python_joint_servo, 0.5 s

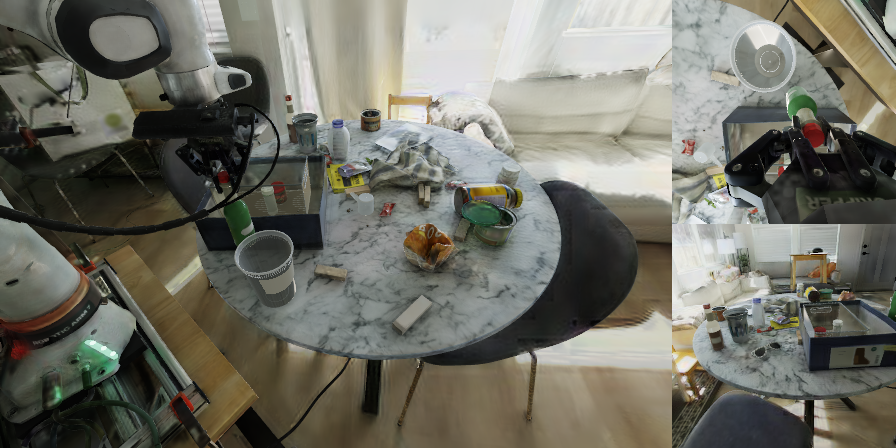R joints 3 -36 -15 -159 -11 124 -45, 329 -72 240, -2 -1 -100, -66 75 0, 25. Camera 125 -572 576, 52 52 -68, 67 -74 -6
arm.servo_j([0.050, -0.630, -0.260, -2.774, -0.193, 2.158, -0.778])
arm.gripper.move(0.025)

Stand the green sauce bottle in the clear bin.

arm.servo_j([0.108, -0.597, -0.213, -2.545, -0.124, 1.983, -0.747])
arm.gripper.move(0.000)
